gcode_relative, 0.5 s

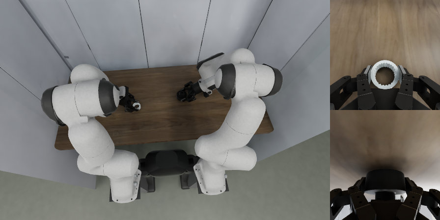R 467 -143 22, 0 77 -64, -100 1 0, 67. L 413 170 25, 1 -64 -77, -100 0 -1, 47. Camera -174 10 1039, 47 -2 -88, -8 -100 -2

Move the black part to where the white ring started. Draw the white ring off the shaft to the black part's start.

T1 G91 G1 X0.6 Y-0.7 Z-0.4 A0.0 B0.0 C0.0 S27.0
T2 G91 G1 X0.7 Y0.2 Z-0.3 A-0.1 B0.1 C0.0 S7.1
